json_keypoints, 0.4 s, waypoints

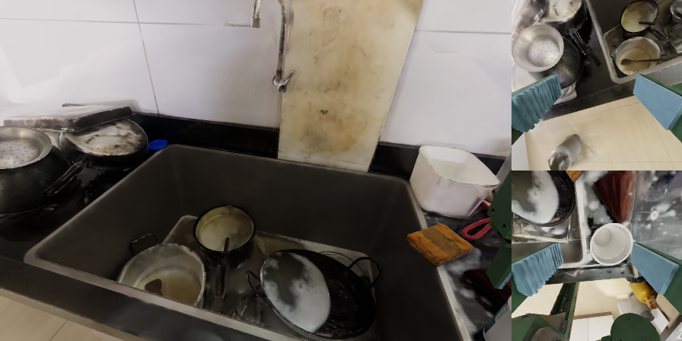R 308 -355 484, -3 -8 -100, -30 -95 8, 82. L 419 466 553, 55 0 -83, -52 -78 -34, 86. Base. Camera 136 -2 760, 83 -1 -56, 0 -100 1
{"right": {"points": [310.7, -345.3, 604.1, 322.7, -306.3, 480.2, 292.5, -403.7, 488.8]}, "left": {"points": [353.0, 466.3, 653.4, 391.8, 424.4, 535.3, 447.0, 507.1, 571.6]}, "base": [0.0, 0.0, 0.000]}

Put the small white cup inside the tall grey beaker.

{"right": {"points": [304.6, -340.2, 600.0, 315.5, -301.2, 476.2, 288.1, -398.8, 484.8]}, "left": {"points": [352.5, 466.7, 653.7, 391.5, 424.7, 535.7, 446.6, 507.4, 571.9]}, "base": [-1.0, -0.6, -0.001]}
